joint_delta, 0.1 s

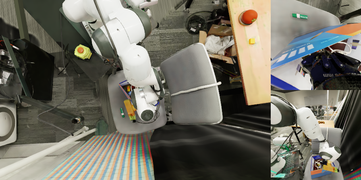R joints -2 47 -10 -113 17 139 -93, 482 -99 -228, -30 12 -95, -87 37 32, 6. Camera 508 -150 942, -7 6 -100, 65 76 0

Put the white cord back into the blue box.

R513482513387496721452494
